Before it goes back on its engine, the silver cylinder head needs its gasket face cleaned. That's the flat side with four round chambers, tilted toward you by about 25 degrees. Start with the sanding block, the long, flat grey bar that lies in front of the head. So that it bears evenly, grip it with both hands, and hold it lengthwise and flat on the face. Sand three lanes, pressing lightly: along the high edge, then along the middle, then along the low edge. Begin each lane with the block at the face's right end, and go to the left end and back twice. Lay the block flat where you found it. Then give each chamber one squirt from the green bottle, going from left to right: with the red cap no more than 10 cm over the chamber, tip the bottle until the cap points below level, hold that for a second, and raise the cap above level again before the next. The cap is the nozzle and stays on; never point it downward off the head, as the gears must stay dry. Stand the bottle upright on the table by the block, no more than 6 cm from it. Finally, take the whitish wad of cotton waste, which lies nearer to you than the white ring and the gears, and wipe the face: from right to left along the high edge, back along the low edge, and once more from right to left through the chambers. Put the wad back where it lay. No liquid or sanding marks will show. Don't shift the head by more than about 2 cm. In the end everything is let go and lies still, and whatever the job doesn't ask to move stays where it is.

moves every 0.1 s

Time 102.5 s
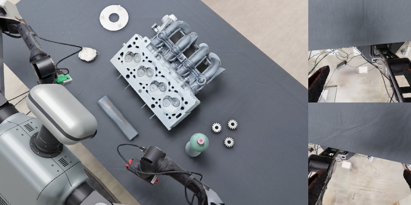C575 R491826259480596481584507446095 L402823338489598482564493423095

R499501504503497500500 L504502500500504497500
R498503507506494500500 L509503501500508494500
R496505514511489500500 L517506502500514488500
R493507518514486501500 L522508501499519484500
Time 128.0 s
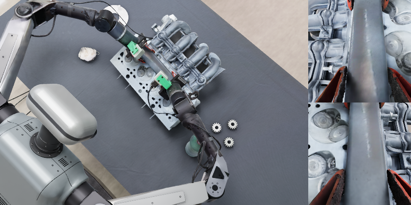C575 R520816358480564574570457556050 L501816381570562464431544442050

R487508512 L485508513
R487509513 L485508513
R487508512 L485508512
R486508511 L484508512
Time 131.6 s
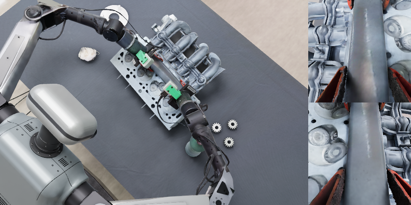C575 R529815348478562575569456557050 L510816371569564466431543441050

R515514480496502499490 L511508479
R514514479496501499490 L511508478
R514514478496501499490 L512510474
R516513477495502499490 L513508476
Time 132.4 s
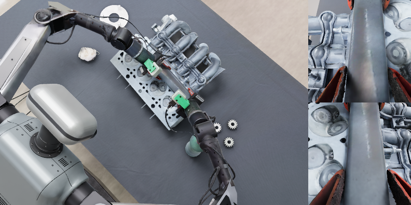C575 R536815339479562576569455556050 L518815362570563466432544442050

R495517484495501499490 L492515484
R489519484495501500490 L485517485
R485521484495500501490 L481519487498501503490
R484521485496500501490 L480520488498501503490
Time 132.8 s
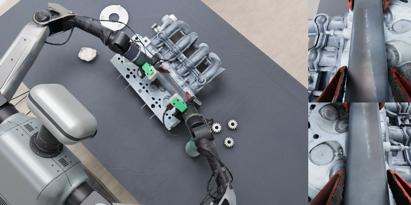C575 R534817336481563576569454556050 L515817359571562466432545442050

R484520484496500501490 L481519487499501503490
R485520483496500501490 L481519486499500504490
R485521482495500501490 L481519485499501504490
R485520482495500501490 L482520486499501504490
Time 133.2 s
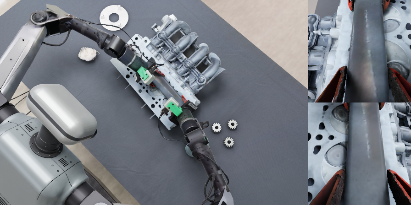C575 R530820333481563575569454556050 L511820355571562465432545442050

R490517486496500501490 L487518490499501504490
R490514494496500501490 L487517498499500504490
R488512502496500501490 L485514504500500504490
R484511506496499501490 L482514508500500504490
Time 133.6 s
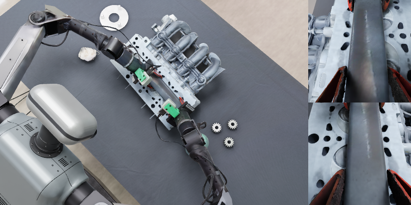C575 R528821332481563575570455556050 L509821354570561464432544442050

R483510509497499500490 L481513511500500504490
R484509510 L482512513500500503490
R484508511 L482511514500500503490
R484507511 L482511514501499503490
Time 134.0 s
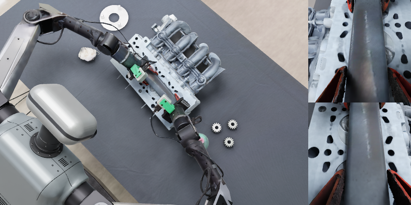C575 R523821336481564574570456556050 L504821359570561463431544442050

R486506509 L484510512501499504490
R486505509 L484509512501499504490
R485505511 L484509514501500503490
R484505512 L483510515501500503490
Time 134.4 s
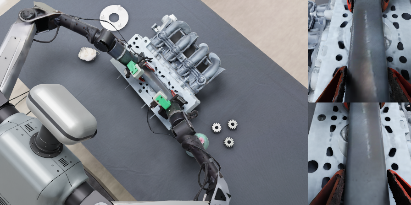C575 R519821340481565574570457556050 L500821362570562463431544442050

R485504512 L484510515501499503490
R486505512 L484509515501499503490
R485505513 L483509516500499503490
R484504514 L483508516501499503490
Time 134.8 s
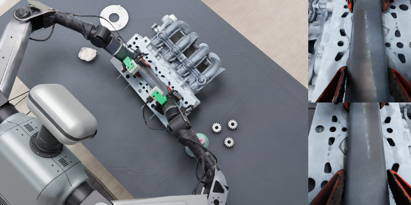C575 R515821345481565574570457557050 L497821367570562463431544442050

R486504510 L485508514501499503490
R487504510 L485508513
R486505511 L485509515
R486505512 L484509516
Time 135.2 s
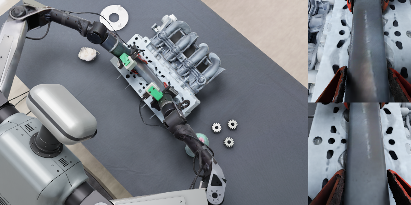C575 R512821349481565574570457557050 L493821371570562463431544442050

R485504512 L484508516
R485503512 L483508516
R485503512 L483508516
R485503512 L483508516
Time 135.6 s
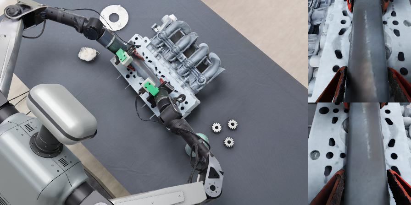C575 R508822353481565573570457557050 L489821375570562463431544442050

R487503510 L486509514
R487503510 L486508514
R487504511 L485509516
R485504513 L484509517
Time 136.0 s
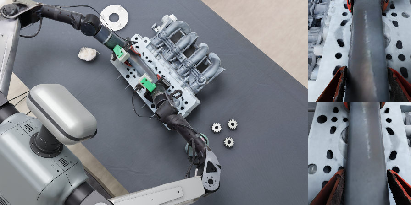C575 R505821357481565573570457557050 L486821379570562463431544442050

R484504513 L483509516
R484504512 L482509516
R484505512 L482509516
R485506513 L483510516
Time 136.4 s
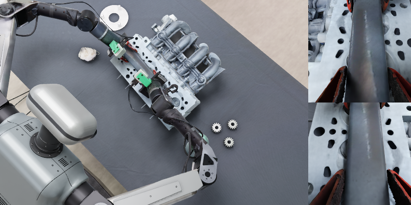C575 R501821362481565573570457557050 L483821384570562463431544442050

R487505510 L485509513
R494505500 L493509504
R502505491 L499509496
R506504486 L503508491
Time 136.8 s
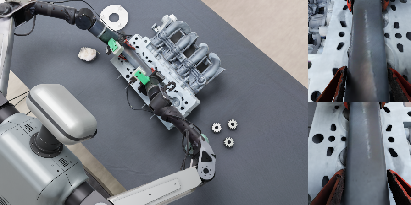C575 R500821364481565574570456557050 L481821386569563464431543442050

R509505484 L507508487
R511507483 L508508485
R511508483 L507508485
R511509483 L508508484
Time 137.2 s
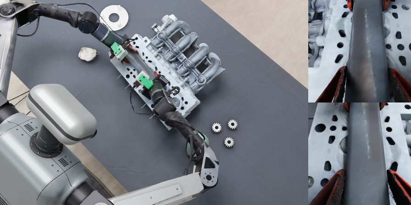C575 R503821359480564574570456557050 L485821382569563465431543442050

R511510484 L507508485
R511510483 L508507484
R512509481 L508507483
R513510481497501499490 L509507481
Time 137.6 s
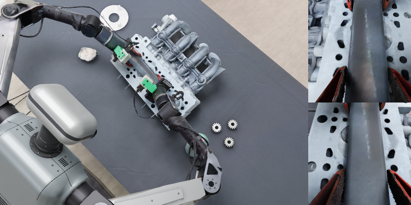C575 R506821356479563575569456557050 L488821378569563466431543442050

R513510481497501500490 L509507481
R513510480497501500490 L509506481
R514509480497502499490 L509506481
R513509480497502499490 L509507481
